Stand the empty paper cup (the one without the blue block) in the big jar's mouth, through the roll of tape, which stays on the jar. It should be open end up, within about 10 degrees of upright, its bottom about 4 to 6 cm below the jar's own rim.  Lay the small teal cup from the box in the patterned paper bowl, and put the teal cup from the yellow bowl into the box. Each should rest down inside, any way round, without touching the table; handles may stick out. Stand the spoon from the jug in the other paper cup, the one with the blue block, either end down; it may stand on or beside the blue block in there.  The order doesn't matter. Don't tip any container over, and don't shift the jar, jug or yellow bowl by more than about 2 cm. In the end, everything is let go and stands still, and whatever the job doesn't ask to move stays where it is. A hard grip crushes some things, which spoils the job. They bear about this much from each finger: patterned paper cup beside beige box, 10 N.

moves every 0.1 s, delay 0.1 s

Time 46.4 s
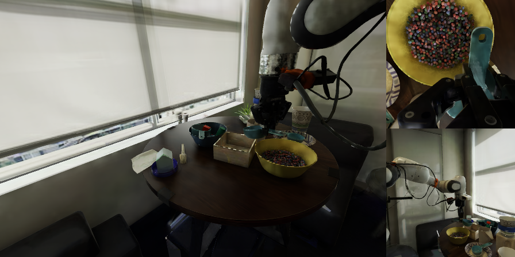C522 R552557368498600498407498464022e646475294

R454505537497512497490
R460517531498510497490
R466525524498508498490
R474528518499506498490
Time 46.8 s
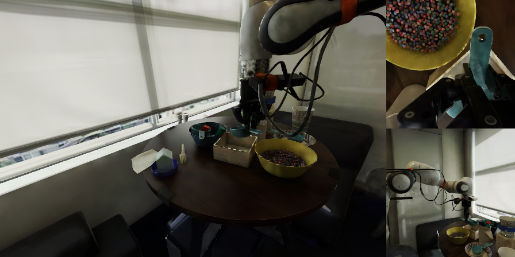C522 R541560376499600494404498473022e638480307

R482526513500504498490
R487521510502503499490
R490517508503503500490
R492513507503503500490
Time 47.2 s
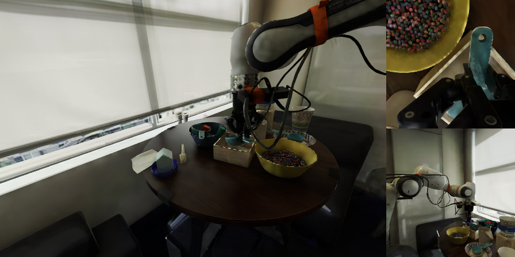C522 R538569378501600491403499476022e633484314

R494512506503502500490
R495510506504502500490
R496510505504502500490
R496510505504502500490
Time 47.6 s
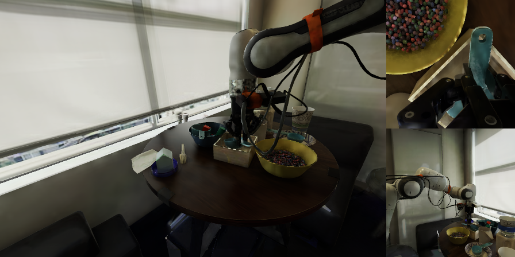C522 R537572379500600491403498476022e632485315

R497511504504502499490
R497510504503502499490
R497508504503502499490
R496505505504502500490
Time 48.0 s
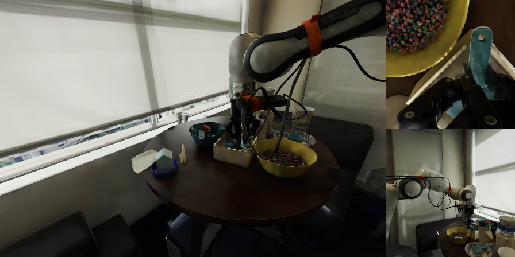C522 R537575379501600491403499476022e632486315

R496503505504502500514
R497502505504502500513
R497502504504502500513
R497502504504502500505
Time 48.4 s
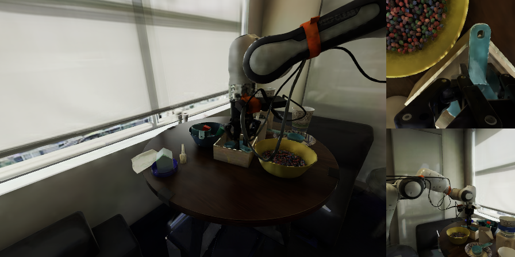C522 R536575379500600491403498476032e632486315

R498502502503502500500
hold
hold
hold
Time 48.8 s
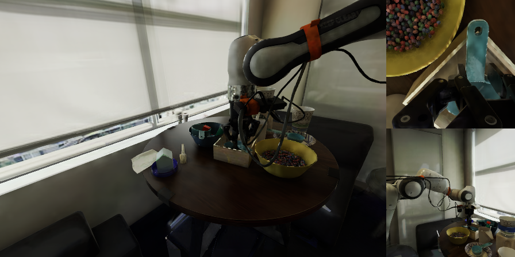C522 R536576380500600494403499478035e632486315

hold
hold
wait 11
R501484501
R501469501
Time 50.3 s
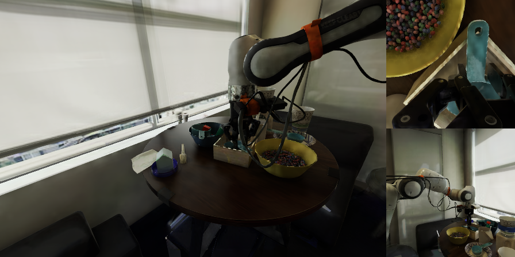C522 R536576380500600495403499478035e632485315

R504459506500503499508
R507454510501505498508
R510461516503512497505
R513471522505517496500
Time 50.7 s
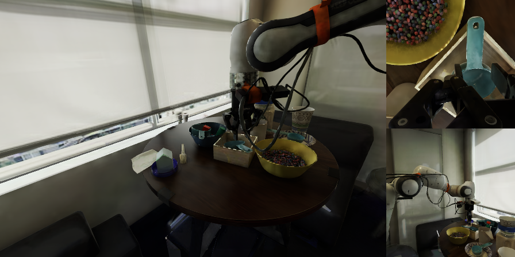C522 R537565382500600497402500481043e634484313

R516481527506521495500
R517486529507523494500
R517488530508524494500
R517488529508524493500
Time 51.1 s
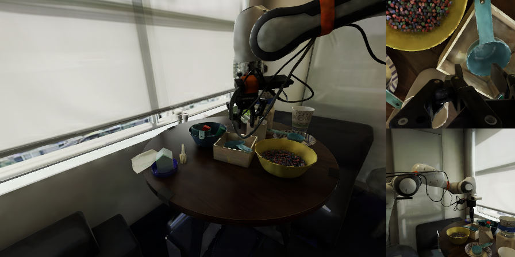C522 R543559390504600504400504502042e635483312

R516487529508524493500
R515487529508524494500
R514487531508524494500
R514489531508524494500
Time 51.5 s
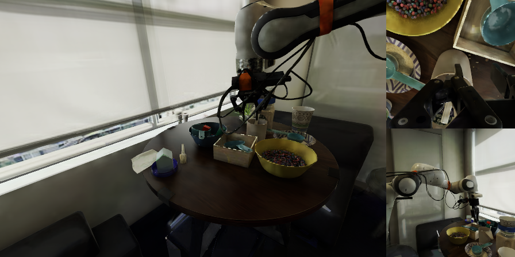C522 R550555398511599513404507527042e634483312

R513491532508524494500
R512492533508524494500
R505496524505517495500
R503496522504516496500
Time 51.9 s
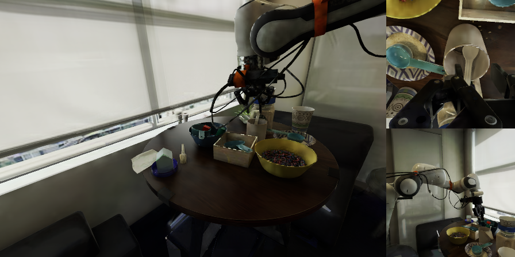C522 R557551407519596519414508550042e633485314

R502496521504515496500
R503496521504515496500
R500497516503511496500
R499499514502509497500
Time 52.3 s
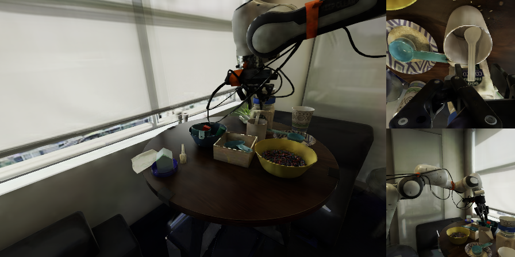C522 R560549412524595520422507562042e631487316

R498499512502508497500
R499499512501508497500
R499499511501508497500
R499499511501507497500
